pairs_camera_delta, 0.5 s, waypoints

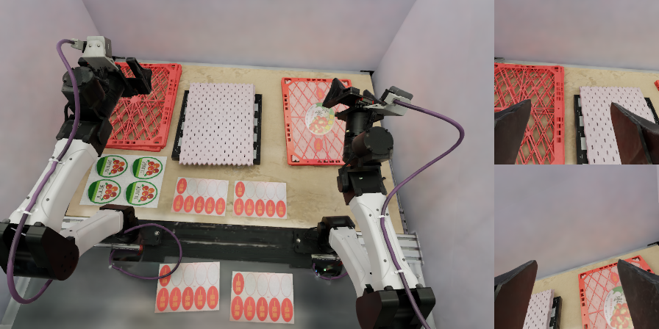R 261 -190 668, 17 -97 20, 93 22 29, 89. L -311 -253 729, 13 -85 51, 99 5 -16, 89. Camera 867, 2 -46 -89

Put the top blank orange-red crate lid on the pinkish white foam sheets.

L: position x=-19 y=+20 z=+25 rotation rx=-14.6 ry=+8.8 rz=-7.5 grip=-41
